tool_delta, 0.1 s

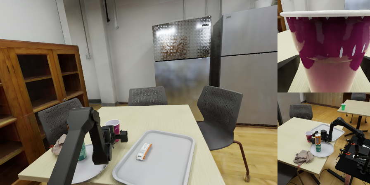R -194 420 747, 2 7 100, 100 1 -2, 86. Camera 479, -2 24 97, 100 10 0

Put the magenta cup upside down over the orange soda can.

R499500500500499500489
